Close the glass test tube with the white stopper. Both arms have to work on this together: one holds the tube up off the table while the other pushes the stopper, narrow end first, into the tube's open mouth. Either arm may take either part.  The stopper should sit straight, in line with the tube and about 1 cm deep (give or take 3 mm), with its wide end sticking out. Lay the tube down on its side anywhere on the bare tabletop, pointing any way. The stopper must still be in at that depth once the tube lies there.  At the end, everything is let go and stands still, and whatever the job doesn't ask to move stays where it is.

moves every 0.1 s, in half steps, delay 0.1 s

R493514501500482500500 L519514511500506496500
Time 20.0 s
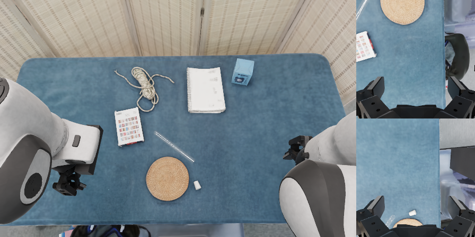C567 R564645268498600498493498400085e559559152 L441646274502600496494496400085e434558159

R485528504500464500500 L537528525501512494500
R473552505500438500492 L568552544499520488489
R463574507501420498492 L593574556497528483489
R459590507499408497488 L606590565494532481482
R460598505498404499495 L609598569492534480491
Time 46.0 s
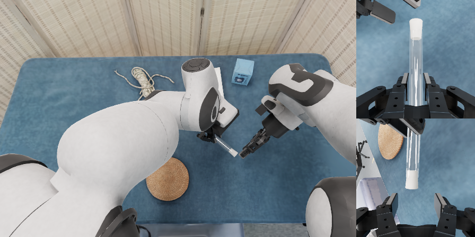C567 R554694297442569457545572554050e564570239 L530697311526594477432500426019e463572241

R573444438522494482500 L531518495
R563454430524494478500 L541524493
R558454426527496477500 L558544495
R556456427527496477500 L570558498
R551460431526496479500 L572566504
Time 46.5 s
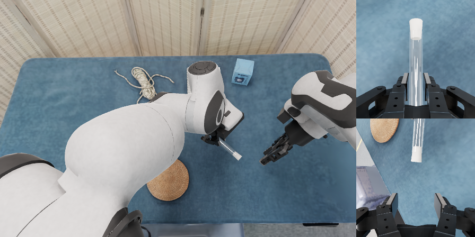C567 R568686289450580467551559563050e566560224 L535698308525594475431500428019e465573241

R539466443519496483500 L561560507
R532472453516494486500 L546560511
R529478463512494488500 L531554515
R528482469511496487500 L522548515
R528486474510496489500 L518542513
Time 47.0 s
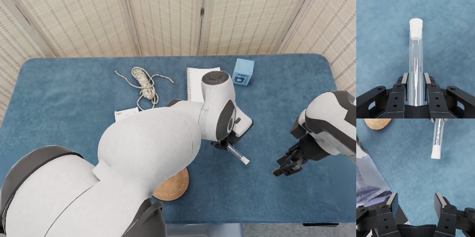C567 R574681281456587476555547569050e568554207 L543707307525593475430500428019e470579245

R527486477510496489500 L519536511
R524486478507496490500 L519532511
R519488483506496492500 L517532511
R515490487504498493500 L514532511
R513492491503498495500 L513534511
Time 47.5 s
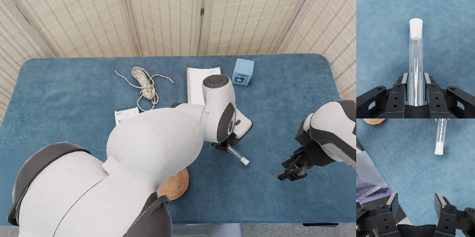C567 R576680279459589480557542571050e568553201 L544712308525593475431499428019e471582247

R514492494501496494500 L513528511
R514494494501496494500 L513522511
R514494494501496494500 L514518509
R512492495 L514514509
R506494496 L510512507
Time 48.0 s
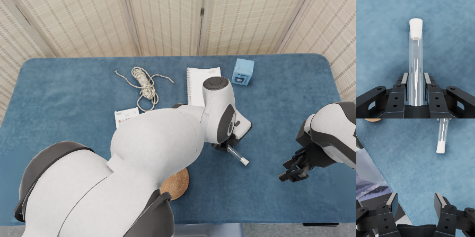C567 R578680278461590480556541572050e568552200 L544714308525594475431500428019e472584248

R502496496 L506510505
L503506504
hold
hold
hold
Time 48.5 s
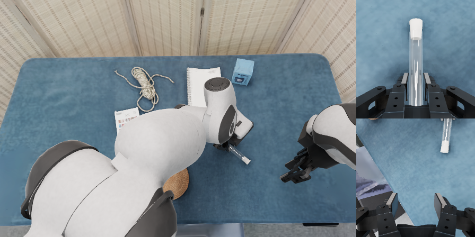C567 R578679277462590480556540573050e568552198 L546716309526594476432500427019e472585249

hold
hold
hold
hold
hold
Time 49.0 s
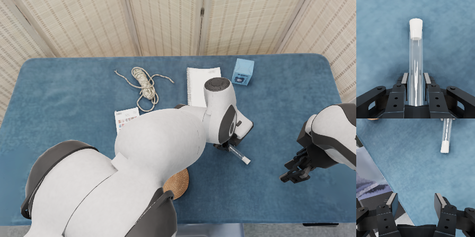C567 R578679278462590480557540572050e568552198 L546716309526594476432500427019e472585249

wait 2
L496500498500500500531
L496500498498500499531
L498500499498500499531
L498500499498500499523
L498498499500500500510
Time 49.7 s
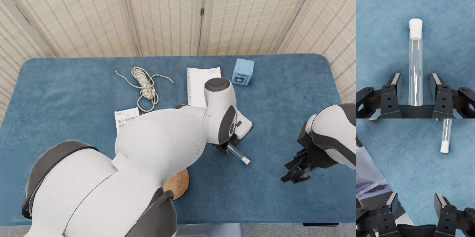C567 R578679278462590480557540572050e568552198 L545716309526594476432500427045e472585249

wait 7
L495480502
L490464506
L479424516
L469390523
L464376525
